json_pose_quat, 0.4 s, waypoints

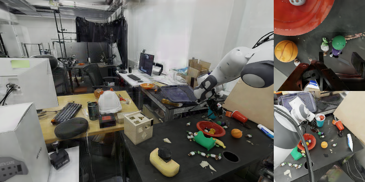R 518 -443 84, -40 -26 -88, 74 -66 -14, 52. Camera 250 598 603, 71 -61 -35, -65 -76 1
{"arm": {"position": [0.518, -0.443, 0.084], "rotation": [0.035, 0.878, 0.410, -0.245], "gripper": 0.052}}

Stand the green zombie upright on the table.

{"arm": {"position": [0.527, -0.444, 0.081], "rotation": [0.034, 0.883, 0.399, -0.245], "gripper": 0.053}}
